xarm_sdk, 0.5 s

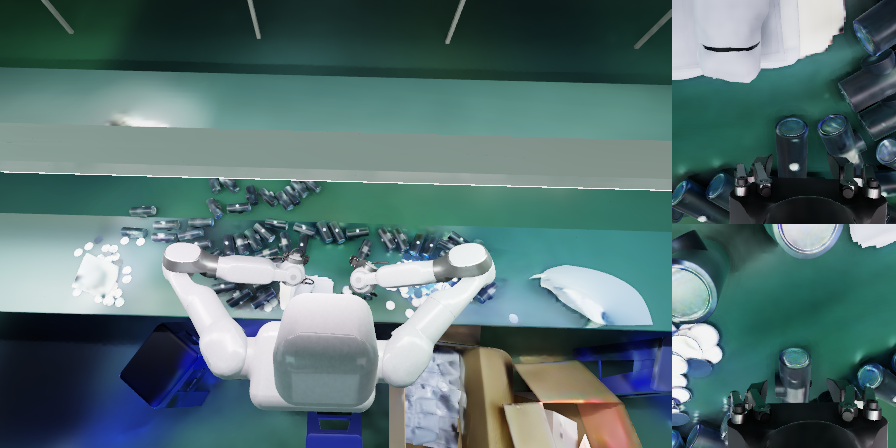R 396 -166 94, 48 -7 -87, 39 91 14, 69. L 415 129 103, 48 6 -88, 14 98 14, 65. Camera 39 -47 1330, 40 0 -92, 3 -100 1
right.set_servo_cartesian([396.1, -166.1, 94.3, 170.9, 27.7, 152.8])
right.set_gripper_position(658)
left.set_servo_cartesian([415.1, 129.2, 102.9, 170.9, 27.5, 167.5])
left.set_gripper_position(616)

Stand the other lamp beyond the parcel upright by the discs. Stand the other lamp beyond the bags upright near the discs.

right.set_servo_cartesian([409.2, -168.3, 67.4, 171.0, 27.6, 152.3])
right.set_gripper_position(666)
left.set_servo_cartesian([430.5, 124.7, 78.2, 170.9, 27.7, 167.4])
left.set_gripper_position(614)
